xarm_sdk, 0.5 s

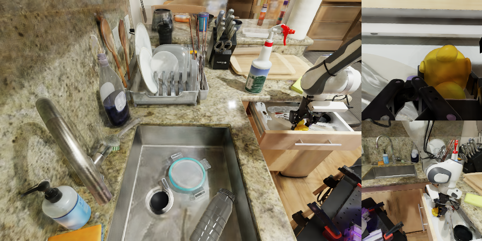R 420 -218 58, -17 12 -98, 59 80 0, 56. Camera 281 604 673, 58 -43 -69, -58 -81 1
arm.set_servo_cartesian([419.8, -218.1, 57.6, -179.8, -11.8, 143.5])
arm.set_gripper_position(541)

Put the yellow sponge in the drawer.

arm.set_servo_cartesian([426.3, -223.7, 94.5, -179.8, -11.7, 143.4])
arm.set_gripper_position(800)
